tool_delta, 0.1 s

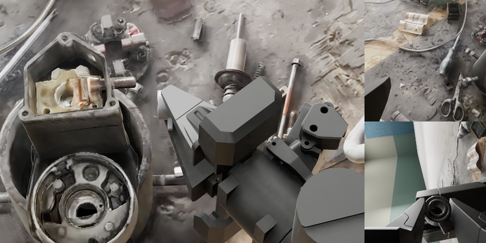R -5 757 284, -65 13 75, -1 98 -18, 19. L -320 735 197, 12 66 74, 99 -1 -16, 85. Camera 1005, 0 94 34, 100 0 0

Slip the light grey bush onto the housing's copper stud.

R502500503500500500481 L500500500500500500501
